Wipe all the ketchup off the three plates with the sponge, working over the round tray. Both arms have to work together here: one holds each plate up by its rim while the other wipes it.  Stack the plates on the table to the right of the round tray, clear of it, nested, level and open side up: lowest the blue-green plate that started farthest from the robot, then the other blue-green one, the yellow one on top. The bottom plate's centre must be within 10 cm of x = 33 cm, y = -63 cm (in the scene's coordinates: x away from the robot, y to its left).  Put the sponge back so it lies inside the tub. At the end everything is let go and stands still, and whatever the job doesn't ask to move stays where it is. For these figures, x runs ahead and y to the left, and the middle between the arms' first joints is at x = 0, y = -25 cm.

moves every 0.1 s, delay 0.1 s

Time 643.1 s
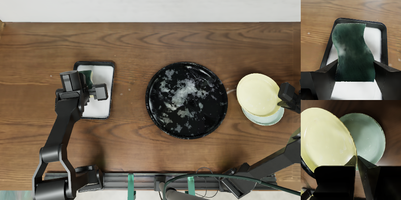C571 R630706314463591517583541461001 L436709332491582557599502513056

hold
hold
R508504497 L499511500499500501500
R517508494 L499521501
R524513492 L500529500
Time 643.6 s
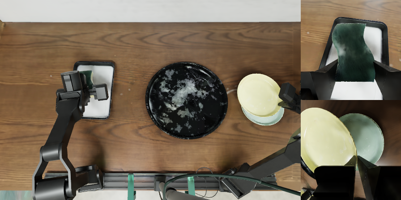C571 R633708313463591518582542461001 L436713332491582556599502513056

R526515491 L500531500499501501500
R521516493 L501527499
R515518495 L501522500
R508517498 L501514500
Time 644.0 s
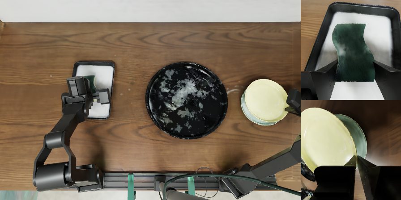C571 R641715310462591518582542461001 L436724332491582556599503512056

R504515498 L500509499
R501510499 L500504499
R500507500 L499502499
R500503500499500500516 L500501500500500500525
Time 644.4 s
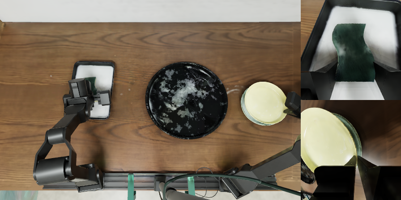C571 R642719310462591518582542461002 L436725331490582556599503512061

R500501500499500500516 L501500500500500500525
R500500500500500500514 L501500500500500500514
hold
hold
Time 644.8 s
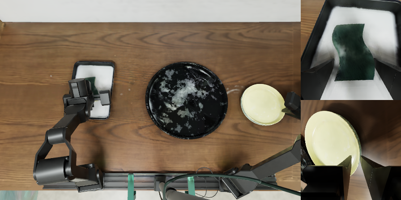C571 R642719310462591518582542461018 L436725331490582556599503512080

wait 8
R503490498 L500493500
R505481497 L500485499
R504468496502500497512 L500470496
R502459496504500495512 L500461492
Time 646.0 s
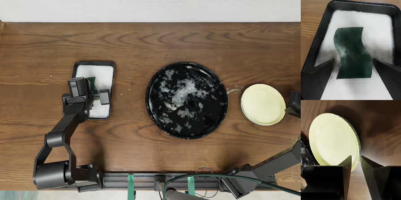C571 R643712309463591518582542461023 L436719331490582556599503512080

R497457494510500490528 L499454488500500500505
R494458492514500487519 L500452486500500500505
R494469493512500488519 L500463489
R495479496509500491506 L500476492
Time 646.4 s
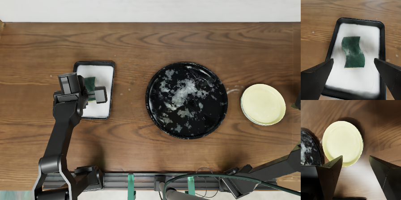C571 R642695306478592533588533467057 L436701326490582556599504513085

R497491498504500496505 L500489497
R499497500 L500496499
hold
hold
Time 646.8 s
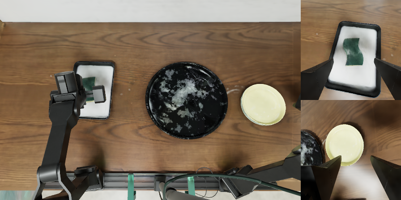C571 R641693306480591536589532468060 L436699326490582556599504513085

hold
hold
hold
hold
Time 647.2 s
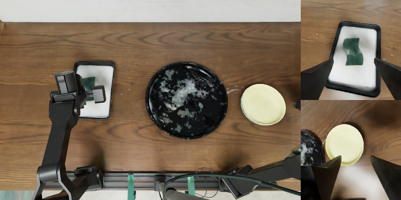C571 R641693306480591536589532468060 L436699326490582556599504513085

hold
hold
hold
hold
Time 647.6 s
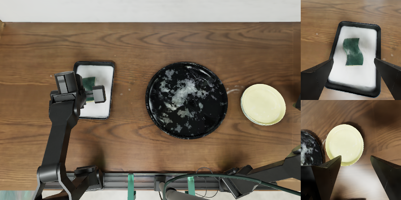C571 R641693306480591536589532468060 L436699326490582556599504513085

hold
hold
hold
hold
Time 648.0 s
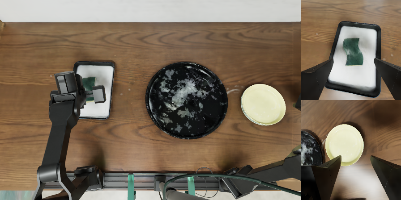C571 R641693306480591536589532468060 L436699326490582556599504513085

done
